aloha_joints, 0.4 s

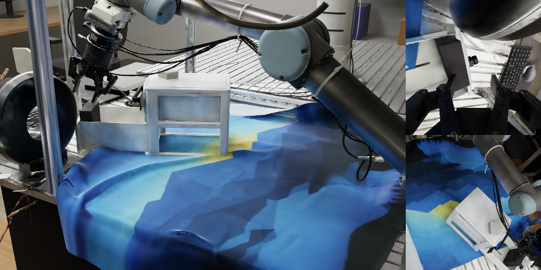R joints -1 -34 25 -105 -86 -105, 966 104 155, 42 6 -90, 87 26 42, 58. Camera 33 1107 564, 44 -82 -37, -88 -48 1
[-0.025, -0.600, 0.443, -1.830, -1.496, -1.833, 0.67]

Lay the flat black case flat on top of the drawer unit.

[-0.040, -0.606, 0.433, -1.777, -1.449, -1.908, 0.66]
